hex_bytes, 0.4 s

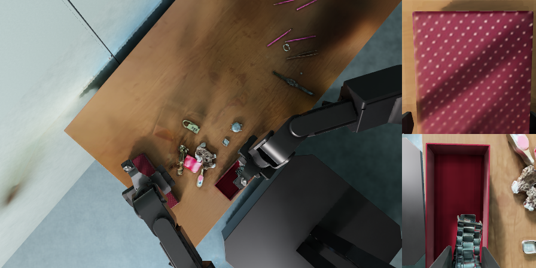R 124 901 -4, -29 92 -26, -72 -4 69, 23. L -152 965 -48, -19 94 28, 81 -1 59, 86. Camera 981, 0 100 9, 100 0 0

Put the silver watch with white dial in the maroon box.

7708169D580A7FF7DAEC1800800800800800800212
